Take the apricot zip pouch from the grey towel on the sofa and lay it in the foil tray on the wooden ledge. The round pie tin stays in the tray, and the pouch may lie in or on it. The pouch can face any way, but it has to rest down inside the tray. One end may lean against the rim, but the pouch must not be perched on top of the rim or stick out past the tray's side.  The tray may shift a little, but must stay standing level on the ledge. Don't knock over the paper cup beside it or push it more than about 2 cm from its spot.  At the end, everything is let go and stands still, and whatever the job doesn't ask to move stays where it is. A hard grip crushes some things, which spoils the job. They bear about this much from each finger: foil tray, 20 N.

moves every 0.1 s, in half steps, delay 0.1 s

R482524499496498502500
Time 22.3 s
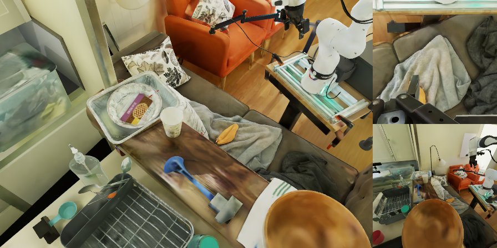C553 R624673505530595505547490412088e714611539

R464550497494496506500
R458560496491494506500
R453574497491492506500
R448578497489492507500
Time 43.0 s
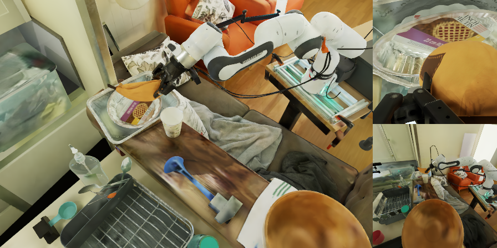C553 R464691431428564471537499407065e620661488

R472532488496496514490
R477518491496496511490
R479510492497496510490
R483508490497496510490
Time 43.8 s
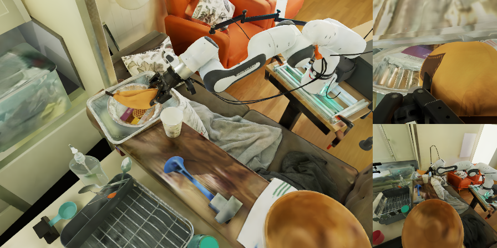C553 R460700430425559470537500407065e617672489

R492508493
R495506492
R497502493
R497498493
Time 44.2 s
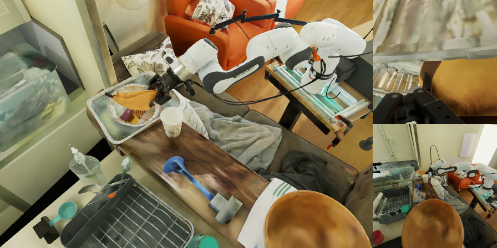C553 R459701429425559470538501407065e616675489

R499498495
R499498495
hold
hold
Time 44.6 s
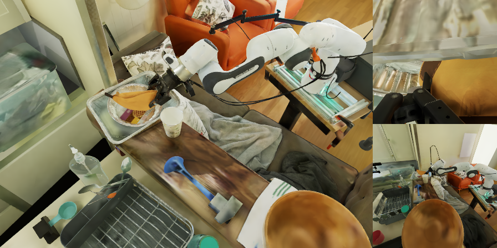C553 R459701429425558469538500407065e616676489

hold
hold
hold
R500498500502498501523
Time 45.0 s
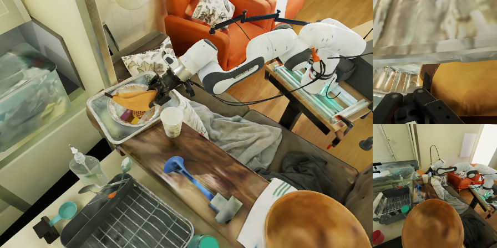C553 R459701429425558469538499407065e616677489

R500498500502498501523
R501500498502498501523
R500504500502498501516
R502514501501500498507
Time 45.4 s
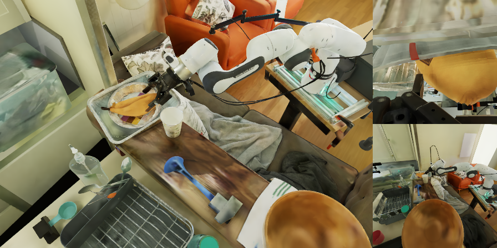C553 R458699428424556468538500408084e615677489

R503518502
R503518502
R503514502
R502510501
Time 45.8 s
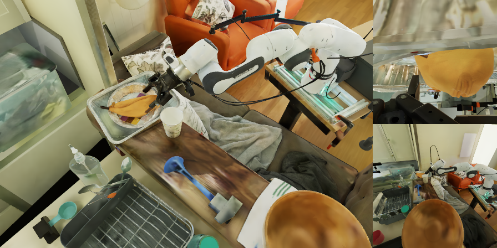C553 R458700429424557468538500408088e615677489

R503504499
hold
hold
R516484505
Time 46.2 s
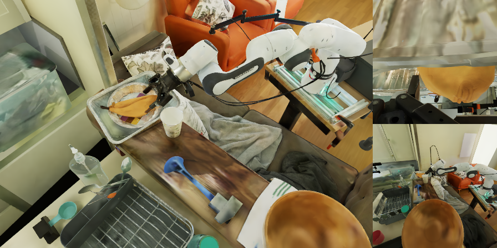C553 R458701429424557469538500408088e616677489

R521482508
R540470515
R569450525
R594432534502498492500
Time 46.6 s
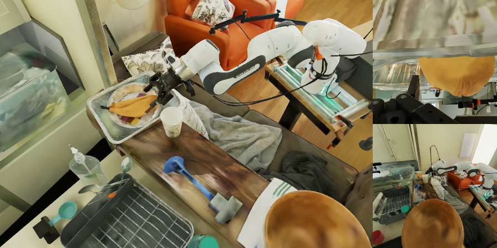C553 R459699430422554469538501407088e618669488

R612418539502498489500
R625426545504498486500
R628442551503498483500
R627446553504500486500
